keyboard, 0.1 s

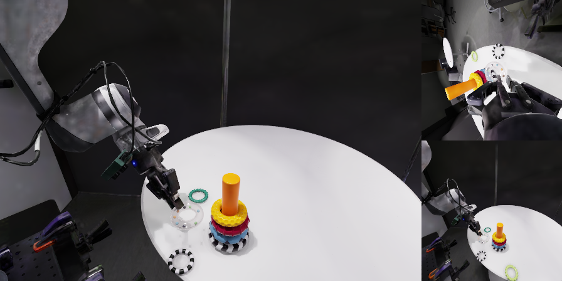R -92 423 430, 54 74 -41, -57 67 47, 22. Camera 503, 0 48 88, 100 0 0

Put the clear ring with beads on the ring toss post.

> d3 r22 s1 x22
